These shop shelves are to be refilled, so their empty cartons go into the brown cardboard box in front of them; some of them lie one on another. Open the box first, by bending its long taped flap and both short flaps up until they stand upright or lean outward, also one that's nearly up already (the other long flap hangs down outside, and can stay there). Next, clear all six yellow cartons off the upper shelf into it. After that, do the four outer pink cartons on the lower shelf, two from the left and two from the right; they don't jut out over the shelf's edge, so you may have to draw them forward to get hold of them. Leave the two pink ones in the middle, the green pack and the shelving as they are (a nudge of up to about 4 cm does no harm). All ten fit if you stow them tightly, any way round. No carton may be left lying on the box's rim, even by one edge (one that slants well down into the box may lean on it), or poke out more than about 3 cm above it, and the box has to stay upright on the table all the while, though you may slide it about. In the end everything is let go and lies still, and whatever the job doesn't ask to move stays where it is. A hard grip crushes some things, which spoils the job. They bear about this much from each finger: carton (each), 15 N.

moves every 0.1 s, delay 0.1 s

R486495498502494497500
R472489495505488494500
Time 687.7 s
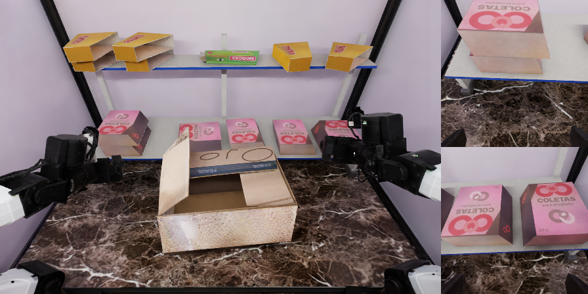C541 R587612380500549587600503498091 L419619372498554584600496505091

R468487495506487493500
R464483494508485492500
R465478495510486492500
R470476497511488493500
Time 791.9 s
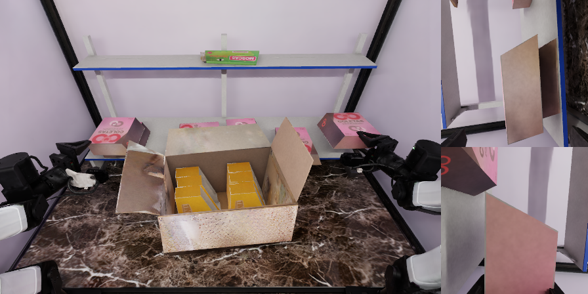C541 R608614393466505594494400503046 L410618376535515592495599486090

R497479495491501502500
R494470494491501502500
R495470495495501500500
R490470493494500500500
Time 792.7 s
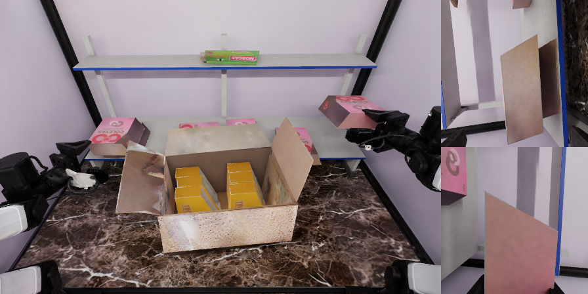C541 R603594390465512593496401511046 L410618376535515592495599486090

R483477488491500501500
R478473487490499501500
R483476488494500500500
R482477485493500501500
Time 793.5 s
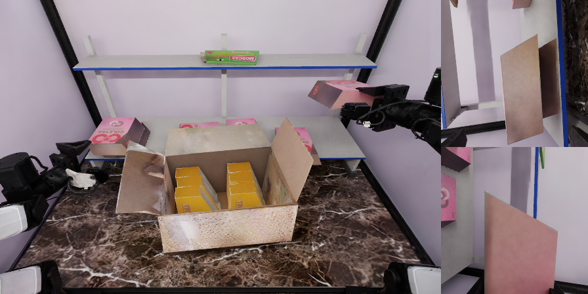C541 R589575385461521590496402521046 L410618376535515592495599486090

R480486483490501501500
R473480481490500501500
R479482485493499501500
R481487486491500501500
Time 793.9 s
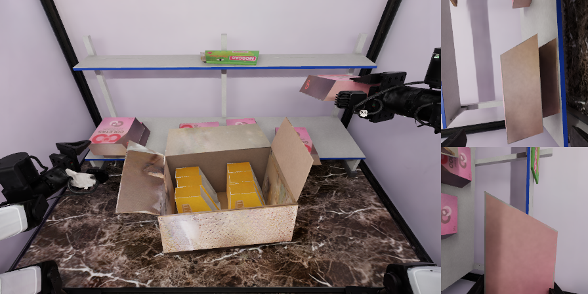C541 R580567380458525587496404526046 L409618376535515592495599486090

R480492486489501501500
R472487483488500501500
R477489484491499501500
R480490483491500501500
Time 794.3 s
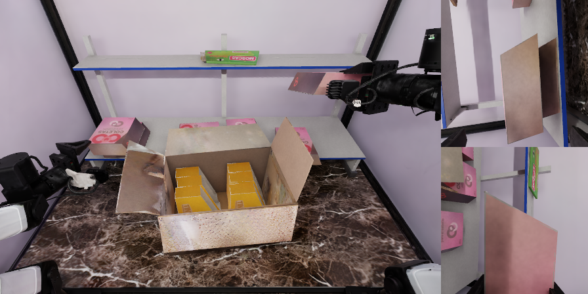C541 R570562376454531583496406533046 L409618376535515592495599486090

R480494483490501501500
R471491480489500501500
R477492483491500501500
R480495483491501501500
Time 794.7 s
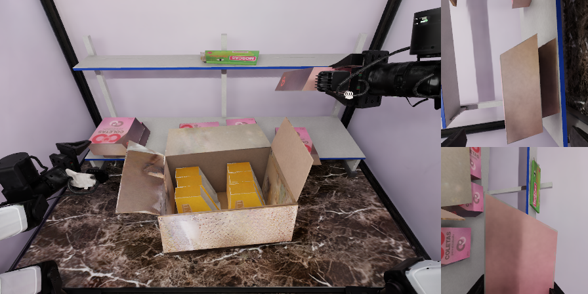C541 R560558370451537579496408540046 L409618376535515592495599486090

R479498482489501501500
R474497480489500501500
R477497482491499501500
R485502485491501500500
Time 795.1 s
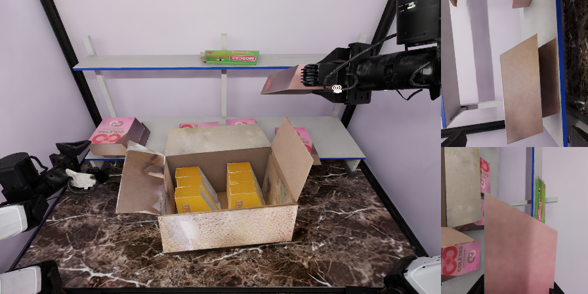C541 R550555365447543573495412547046 L409618376535515592495599486090

R490505487491502500500
R489504487492502500500
R489504487493501500500
R492503490495501500500
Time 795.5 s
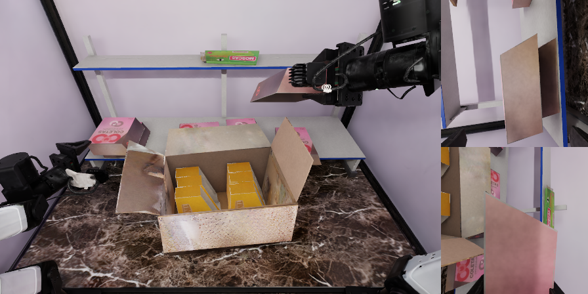C541 R545556361446548569495416554046 L409618376535515592495599486090

R496502493496502500500
R496500494497501500500
R496499494
R495499494497501501500
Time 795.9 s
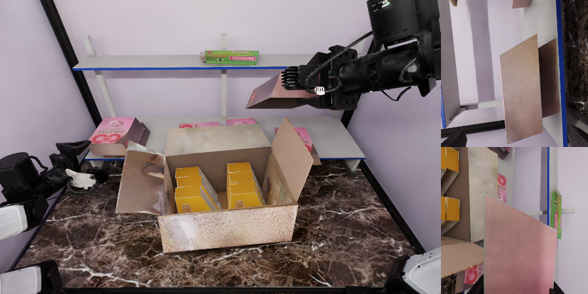C541 R542557358446552567494419558046 L409618376535515592495599486090

R495500494
R498499496
R500499497
R503498499
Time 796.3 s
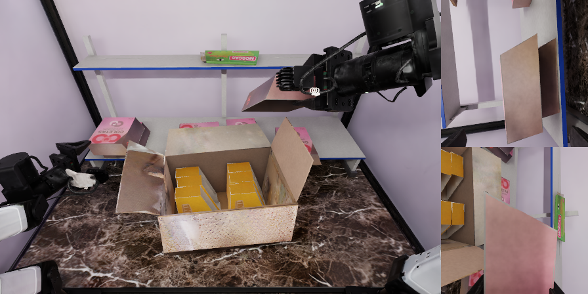C541 R539558357446553565495420560046 L409618376535515592495599486090

R503497499
R502497499
R502497499
R502497499
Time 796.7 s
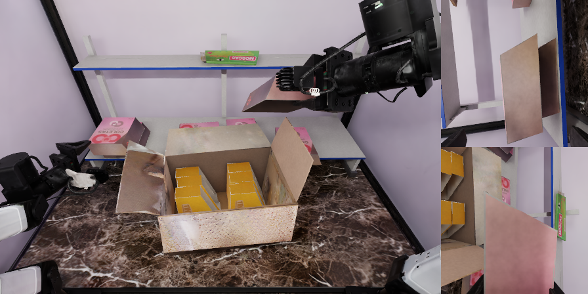C541 R540558357447553566495421561046 L409618376535515592495599486090

R501497499
R501498499
hold
hold
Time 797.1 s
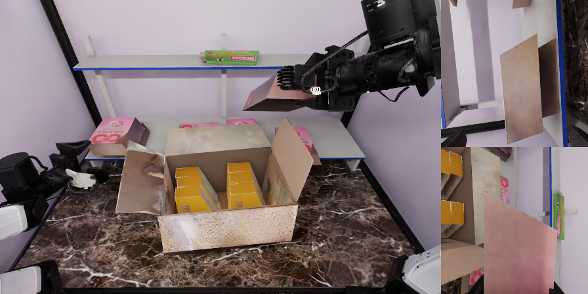C541 R540557357447553566495420560046 L409618376535515592495599486091

hold
R491509492495498499500 L501500506501499499500
R482518483490498499500 L502500511502498499500
R474526477486497499500 L502500516502496499500
R473534477483499497500 L503499519503495500500
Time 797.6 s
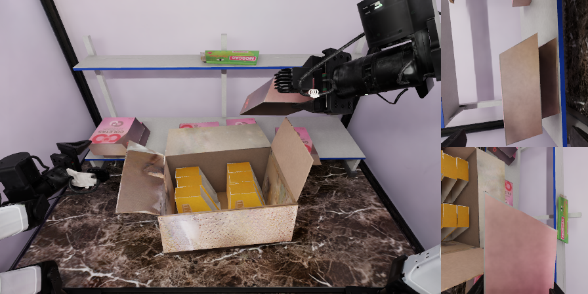C541 R537559353445555562494423563046 L410619377534515593496599485091

R477539478482501496500 L502494520505494500500
R480540478482502496500 L501491521506494500500
R482541477481502496500 L500488523507493500500
R482544476481502495500 L499486524508493500500
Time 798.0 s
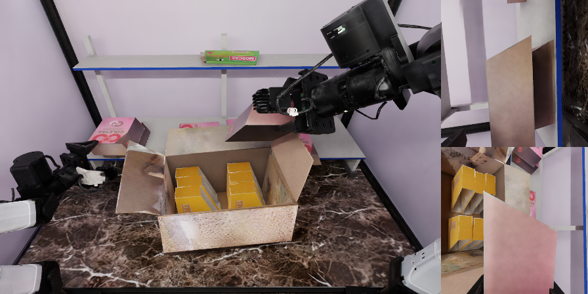C541 R529567345444565552491433574046 L412623381531517593498599483091

R480548476480501493500 L500482525509494500500
R478550473479500493500 L499479526510494500500
R478549472478500493500 L500475527511494501500
R480547472478500494500 L500474527511494501500
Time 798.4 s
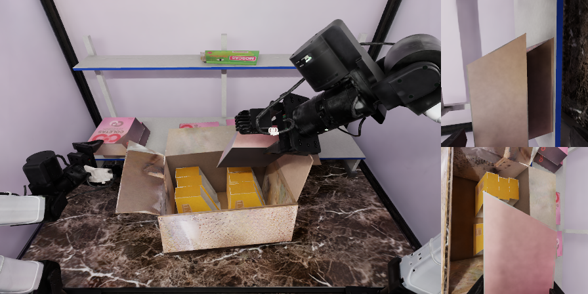C541 R522578338448574542489446583046 L413625386527517595499599483091

R491540482476501493500 L500475521510495501495
R501534492473501492500 L498477516509496500495
R510530500471500490500 L497478511508497500495
R515525505471500491500 L498479510507498500495
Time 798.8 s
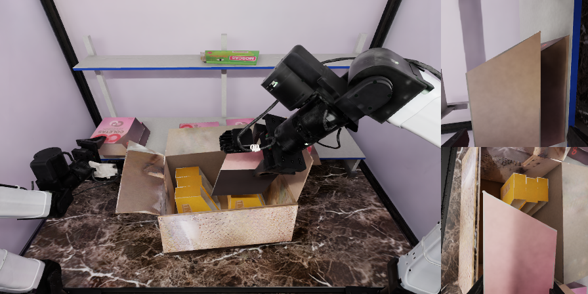C541 R519588334452584526488464593046 L413624390524514596499599486086

R514528500476499492500 L499481509506499500495
R511534494480496493500 L500481509506500500495
R507537490485495494500 L501484508506500500495
R505541492488495495500 L501490505504500500495
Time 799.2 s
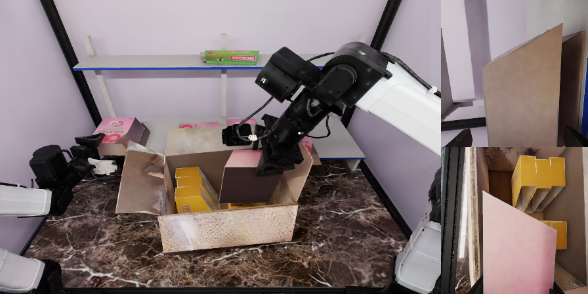C541 R522594337458590511490483598046 L413621391523510597499599490080

R504540497491496496500 L501497502501500500495
R502534500493497499500 L500499500500500500495
R501529502495497501500 L500499500500500500495
R501528502495497502500 L500500500500500500495
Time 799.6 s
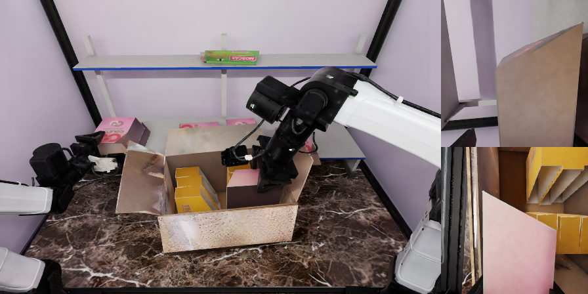C541 R523608336466594503488493599046 L413619392523508597499600492073

R501527501495497503500 L500500500500500500495
R501526500495497503500 L500500500500500500495
R502525500495497503500 L500500500500500500495
R502524499495497503500 L500500500500500500495
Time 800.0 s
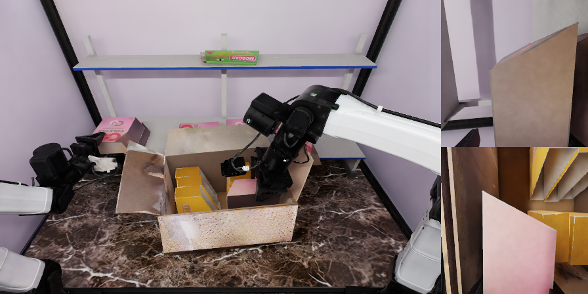C541 R523617338468595499488497599046 L413619392523508597499600492066

R503525499495497503500 L500500500500500500495
R503526499494497503500 L500500500500500500495
R503528499494497503500 L500500500500500500495
R502528499494497503500 L500500500500500500495
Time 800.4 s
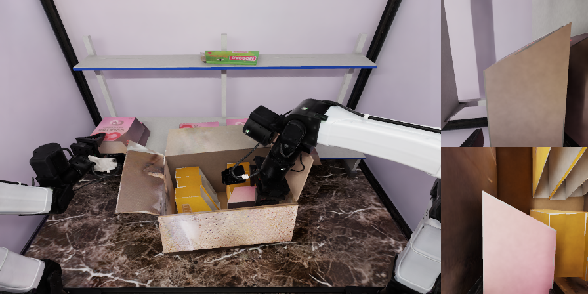C541 R524625339469595497488500599046 L413619392523508597499600492059

R502521498494497503514 L500500500500500500495
R501513497495497502511 L500500500500500500495
R501507496496497502507 L500500500500500500495
R502508492495497501500 L500500500500500500495
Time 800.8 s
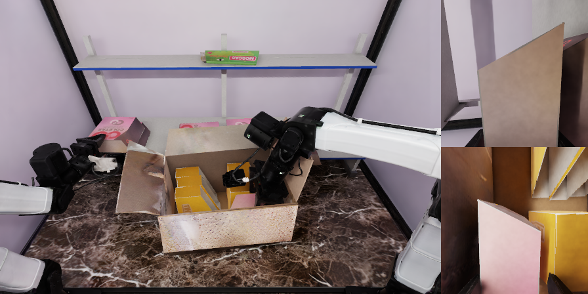C541 R524630340467594496488500599058 L413619392523508597499600492052

R503508492495497500500 L500500500500500500495
R503508492495497500500 L500500500500500500495
R504507493495497500500 L500500500500500500495
R504506495496498499500 L500500500500500500495
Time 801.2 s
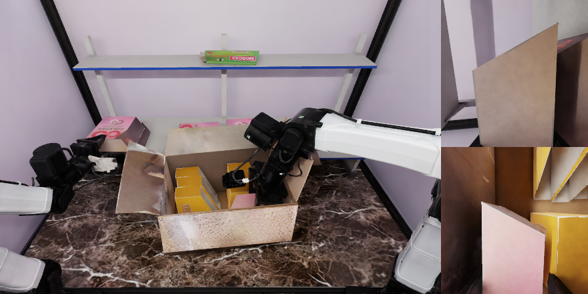C541 R524630340465594495487501599058 L413619392523508597499600492047

R504505495497499499500
R504504496498499498500 L500500500500500500508
R504503496
R503502496
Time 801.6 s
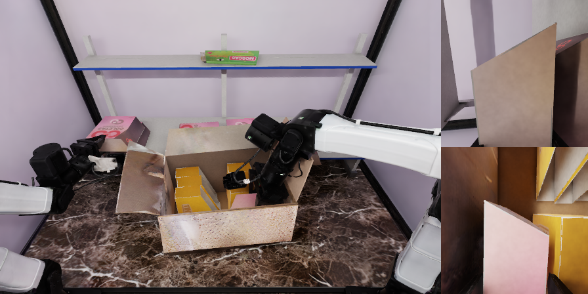C541 R524631339465593493485502599058 L413619392523508597499600492046

R503502497
R506493498
R509483499
R512474500 L500489496
R513465502 L500478492
R506447508505501502500 L497457491496500498500
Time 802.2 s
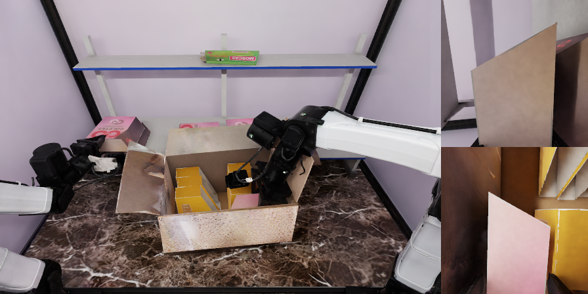C541 R526628338467594490485505599057 L413619392523509597499600491046

R499433515512501505500 L494440491493500496500
R498423521517501507500 L503437488487501495500
R504422524520501507500 L513451482480501494500
R516428526522501506500 L529478474472502493500
